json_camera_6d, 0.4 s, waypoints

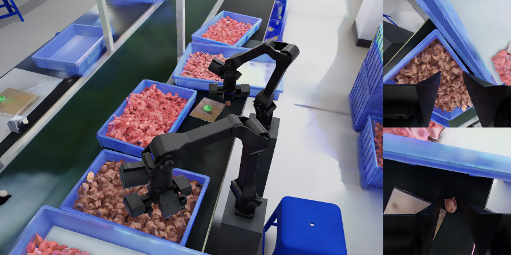R 177 -137 1534, 4 52 85, 100 4 -6, 39. L -101 238 915, -14 76 64, -84 25 -48, 43. Camera 968, -1 -73 -68
{"right": {"position": [0.177, -0.137, 1.534], "rotation": [0.064, -0.851, 0.521, 0.997, 0.036, -0.064], "gripper": 0.039}, "left": {"position": [-0.101, 0.238, 0.915], "rotation": [0.523, 0.606, -0.599, -0.840, 0.248, -0.483], "gripper": 0.043}}

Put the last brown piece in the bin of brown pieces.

{"right": {"position": [0.177, -0.132, 1.537], "rotation": [0.061, -0.850, 0.523, 0.998, 0.033, -0.062], "gripper": 0.040}, "left": {"position": [-0.101, 0.238, 0.915], "rotation": [0.522, 0.607, -0.599, -0.841, 0.246, -0.483], "gripper": 0.043}}
